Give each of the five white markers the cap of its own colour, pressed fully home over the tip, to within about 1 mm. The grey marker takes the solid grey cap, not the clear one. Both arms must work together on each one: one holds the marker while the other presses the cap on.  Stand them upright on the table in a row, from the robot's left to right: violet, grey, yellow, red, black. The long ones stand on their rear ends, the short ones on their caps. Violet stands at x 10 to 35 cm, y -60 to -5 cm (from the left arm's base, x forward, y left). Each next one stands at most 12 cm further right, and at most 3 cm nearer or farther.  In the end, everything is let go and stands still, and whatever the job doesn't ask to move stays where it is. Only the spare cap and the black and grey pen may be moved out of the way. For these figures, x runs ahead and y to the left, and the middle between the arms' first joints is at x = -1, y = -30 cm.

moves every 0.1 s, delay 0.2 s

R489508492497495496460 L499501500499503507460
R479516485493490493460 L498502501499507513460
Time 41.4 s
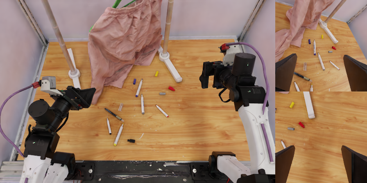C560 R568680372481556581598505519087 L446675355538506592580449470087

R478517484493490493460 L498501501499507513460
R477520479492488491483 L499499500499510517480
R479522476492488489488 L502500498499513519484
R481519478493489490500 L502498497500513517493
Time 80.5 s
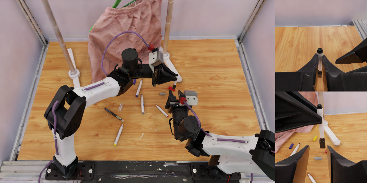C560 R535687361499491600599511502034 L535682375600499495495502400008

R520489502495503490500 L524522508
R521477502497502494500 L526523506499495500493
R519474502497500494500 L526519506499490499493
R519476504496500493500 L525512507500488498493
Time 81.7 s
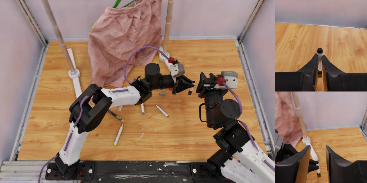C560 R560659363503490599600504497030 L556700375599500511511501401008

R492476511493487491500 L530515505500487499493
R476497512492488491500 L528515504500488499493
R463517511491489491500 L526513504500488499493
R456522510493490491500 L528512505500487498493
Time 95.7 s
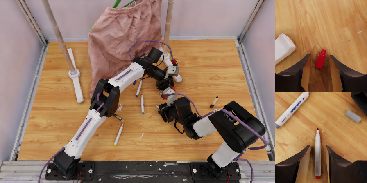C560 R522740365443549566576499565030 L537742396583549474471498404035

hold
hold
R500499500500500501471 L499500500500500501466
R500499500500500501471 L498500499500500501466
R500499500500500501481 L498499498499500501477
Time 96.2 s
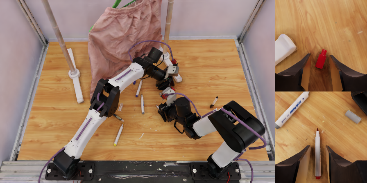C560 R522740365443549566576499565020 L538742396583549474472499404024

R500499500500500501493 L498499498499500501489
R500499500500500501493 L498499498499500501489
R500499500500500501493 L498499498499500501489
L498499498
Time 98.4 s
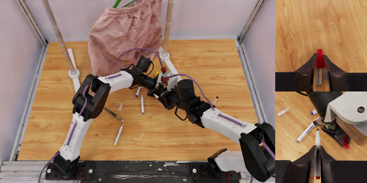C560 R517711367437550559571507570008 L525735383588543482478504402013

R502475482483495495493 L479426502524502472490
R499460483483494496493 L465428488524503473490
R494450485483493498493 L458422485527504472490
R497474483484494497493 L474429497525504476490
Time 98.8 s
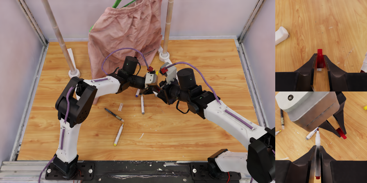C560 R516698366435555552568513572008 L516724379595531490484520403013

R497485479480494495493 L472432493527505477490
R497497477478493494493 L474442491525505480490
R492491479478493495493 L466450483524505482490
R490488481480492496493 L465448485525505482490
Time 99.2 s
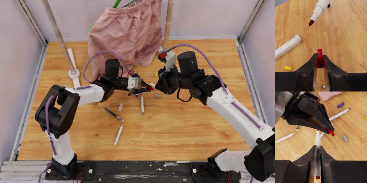C560 R513686365432560543564520574008 L506710375598517495489538408013

R491497478479492496493 L469448484525505484490
R491504477480491496493 L472454483523506487490
R491510477481492497493 L476460484520505489490
R492510478483492497493 L480465487517505491490
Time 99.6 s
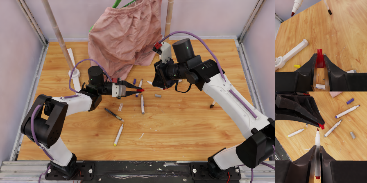C560 R510680364431565531560528574008 L495701369600507496493551415013

R493507481486494498493 L484473491514504493490
R493502483488494498493 L492476492511504495490
R494500484489494498493 L497478492510503496490
R494499485489494499493 L500479493509503497490
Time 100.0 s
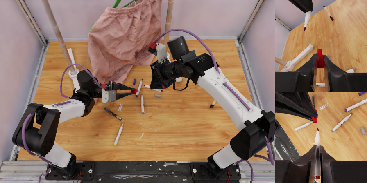C560 R508682362431569521558536574008 L491695365600502495494559419013

R495500485489494499493 L502482493507502497490
R495502484489494498493 L502485495506502498490
R495501485489494498493 L504487494505502498490
R495501485490494498493 L504487494504501498490
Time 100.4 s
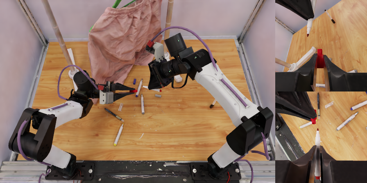C560 R506680361430570514555540573008 L490691363600501494495562422012

R497502486491495498493 L503488497505501498490
R499503486493496498493 L502490500505500498490
R500503487494496498493 L501492503504500498490
R499502488495496499493 L501493504505500498490
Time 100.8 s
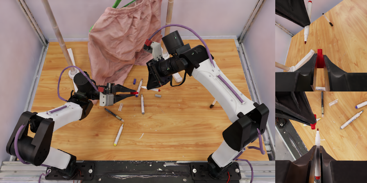C560 R505680361430571510554543572008 L491690360600501492493562422013

R499502489495496499493 L501492504505500498490
R499502490496497499493 L501492504505500498490
R500502493498498499493 L501492504505500498490
R501502496 L501492504505500498490
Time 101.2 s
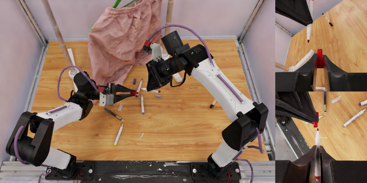C560 R505680358430572506553545572008 L491690360600501492493562422013

L501493504504500498490
L501495503
L501497503
L500499502
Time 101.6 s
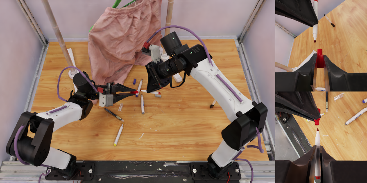C560 R505680357431572504552546572008 L492688361600500492494565424013

hold
hold
hold
hold
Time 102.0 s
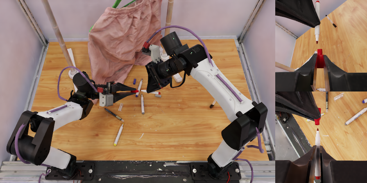C560 R505680357431572504552546572008 L492688361600499492495566425013

L502498501500501503490
L504496501501503506490
L504496500501503505490
R500498501 L502500496501503504490
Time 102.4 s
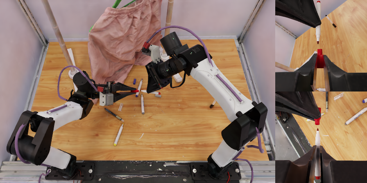C560 R505681357431572504552546572008 L492687362600501492494565424013

R500498501 L500505491499503503490
R500498501 L500505491499503502490
R500498501 L501501492
R500498500 L501499492502503500490
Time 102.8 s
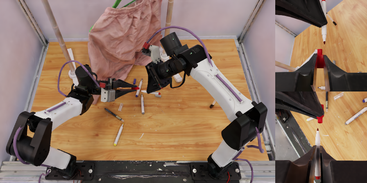C560 R505681357431572504552546572008 L492687364600504492492564423013

L501498492502502500490
L500497494
L500499496
L499502498
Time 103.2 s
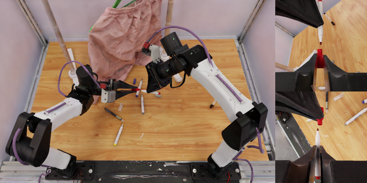C560 R505680357431572505552546572008 L493687362599504491490565425013

L500504500
L500504500
L500503500
L500503500
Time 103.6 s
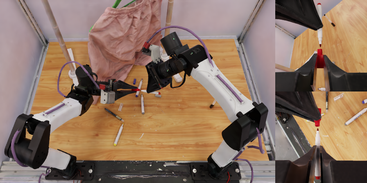C560 R505680357431572505552546572008 L493686362599504490490566425013

L500503500
L500503500
L500503500
L500503500
L500503500
L500502500
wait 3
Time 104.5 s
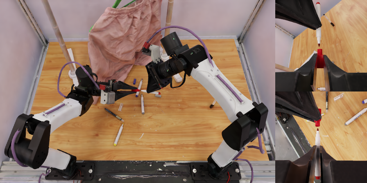C560 R505680357431572505552546572008 L493687361599504490490565425013

L501499501499501501490
L502499501498502501490
L503498500
L504495500
L505491500
L505490501
L504489502
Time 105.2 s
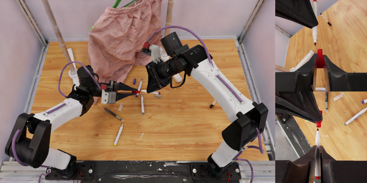C560 R505680357431572505552545572008 L493689360599505489488562423013

L504489502
L503489503
L503490504
L502490505
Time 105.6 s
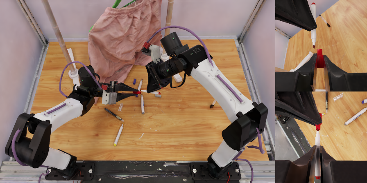C560 R505680357431572505552545572008 L494689360599505488487562423013

L502490505
L501490505
L501490505
L501491505
L501495503
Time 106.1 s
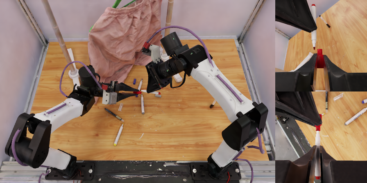C560 R505680357431572505552545572008 L495687360599505487487563423013

L500496502
L500496502
L500496502
L500496502
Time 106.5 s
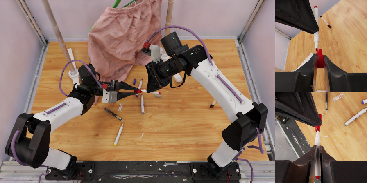C560 R505680358431572505552545572008 L495687360599505487487563423013

L500496502
L500497502
L500497501
L500497501
L500497501
L500497501
L500497501
L500497501
L500497501
L500497501
L500498501
L500498501
L499498501
L497499502
L495500503
L494501503
L494501503
L493502504
L493502504
L493503504
L494503504
L495505504
L496506503
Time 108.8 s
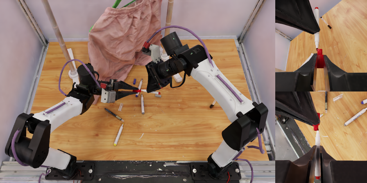C560 R505680358431572505553545572008 L494686360599504486487564425013

R498498503 L496512500496499502490
R497497504 L497515498495500503490
R497497505 L497514497494500503490
R497497505 L498514496494500503490
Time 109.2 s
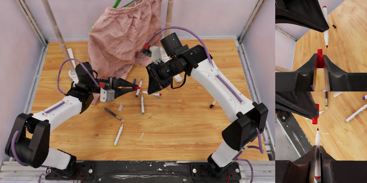C560 R506681356432573504553546571008 L493683362599504488489568427013

R497497505 L499512496495500502490
R497497504 L499509496496501501490
R498498504 L500506498
R499499503 L500502499
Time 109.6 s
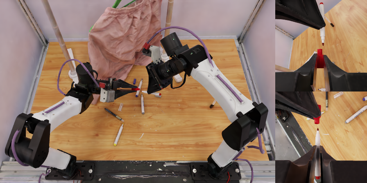C560 R505681357431573504553546572008 L493687362599505488488565425013

hold
hold
hold
hold
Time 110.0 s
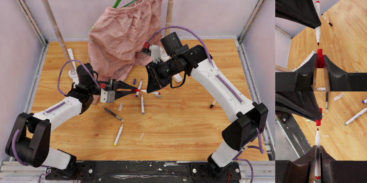C560 R505680357431572505552545572008 L493687362599505488488564424013

hold
hold
hold
hold
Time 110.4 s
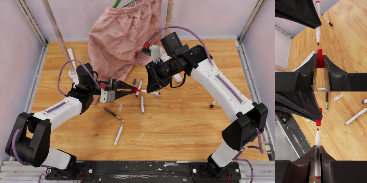C560 R505680357431572505552545572008 L493687362599505488488564424013

hold
hold
hold
L501499499499501502490
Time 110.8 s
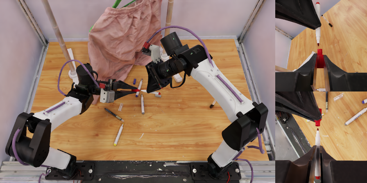C560 R505680357431572505552545572008 L493687361599505487487564424013

L503498498499502503490
L503497498499502503490
L503493500
L503493499
L503493499503502500490
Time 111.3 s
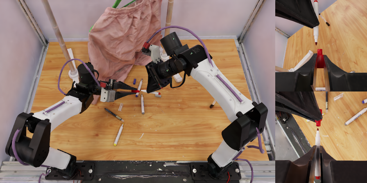C560 R505680357431572505552546572008 L493688361599507487485561422013

L503492499503502499490
L503491499504502499490
L502491499503501499490
L501494499
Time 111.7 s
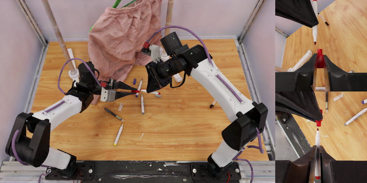C560 R505680358431572505552545572008 L493688361599507486485561422013

L500497499
L500497499
L500497499
L500497499
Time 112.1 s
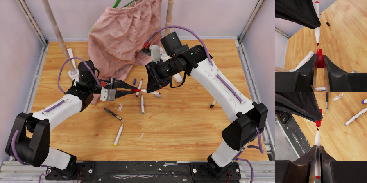C560 R505680358431572505552545572008 L493687362599507486485562423013

L500497500
L500498500
hold
hold
hold
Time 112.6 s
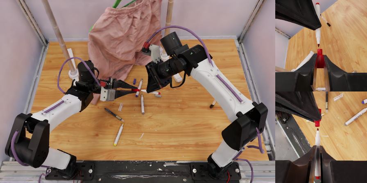C560 R505680358431572505552545572008 L493687362599507486485562423013

L500500501499501501490
L500500501498502502490
L500500501498502501490
L500504500497501501490
L500508498497501501490
L500509499497500501490
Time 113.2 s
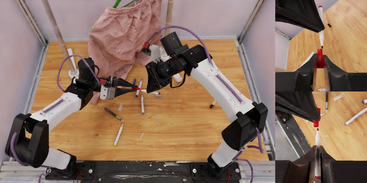C560 R505680357431572505552546572008 L493684362599507485484563424013

L499509499497500501490
L499508500497500501490
L499508499497500501490
L500508499497500501490
L500507499
L500505499
hold
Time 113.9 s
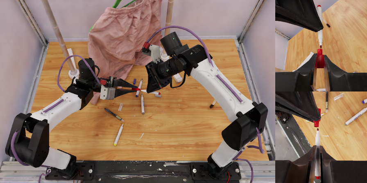C560 R505680357431572505552546572008 L493686362599508485483561423013

hold
hold
hold
L500499501499500501490
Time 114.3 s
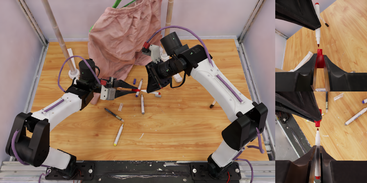C560 R505680357431572505552546572008 L493687361598508484483561422013

L499499502498501501490
L500499502
L500496502
L501494502
